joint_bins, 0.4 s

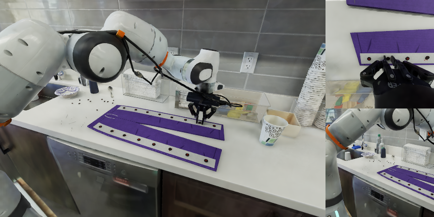R joints -18 51 -2 -67 2 118 -31, 721 -247 22, 0 -1 -100, -19 98 -1, 24. Camera 28 -467 481, 74 47 -49, 55 -84 1

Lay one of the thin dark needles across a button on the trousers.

129 115 129 120 128 124 126 69
